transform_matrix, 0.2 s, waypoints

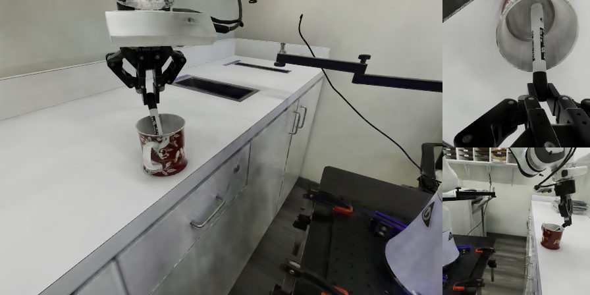R 544 19 129, 24 -18 -96, 61 79 1, 19. Camera 224 357 288, 37 -77 -52, -89 -45 3
matrix: -0.752 0.615 0.239 0.544 0.589 0.789 -0.175 0.019 -0.296 0.009 -0.955 0.129; gripper: 0.019

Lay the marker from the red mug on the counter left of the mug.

matrix: -0.763 0.623 0.172 0.553 0.609 0.782 -0.131 0.012 -0.216 0.004 -0.976 0.194; gripper: 0.000
